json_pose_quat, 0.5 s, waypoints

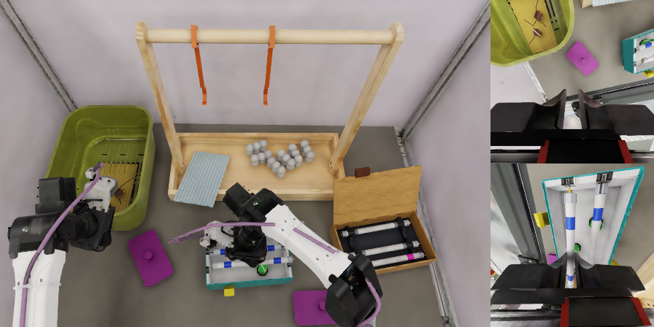R 246 -24 125, -27 27 -92, 96 4 -27, 15. L 265 330 251, 41 -10 -91, -25 -97 0, 26. Camera 4 -2 1050, 50 0 -86, 1 -100 1
{"right": {"position": [0.246, -0.024, 0.125], "rotation": [0.196, -0.694, -0.693, 0.000], "gripper": 0.015}, "left": {"position": [0.265, 0.330, 0.251], "rotation": [0.026, 0.969, -0.124, 0.213], "gripper": 0.026}}

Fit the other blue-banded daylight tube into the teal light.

{"right": {"position": [0.240, -0.016, 0.124], "rotation": [0.225, -0.680, -0.698, -0.007], "gripper": 0.000}, "left": {"rotation": [0.023, 0.969, -0.124, 0.214]}}
